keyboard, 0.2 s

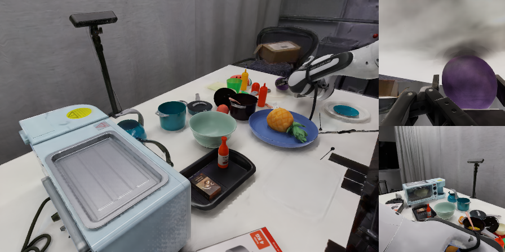R 495 466 1135, -22 58 78, -96 -1 -27, 70. Camera 498, -1 54 84, 100 1 0

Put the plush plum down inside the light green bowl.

> a1 f2 w3
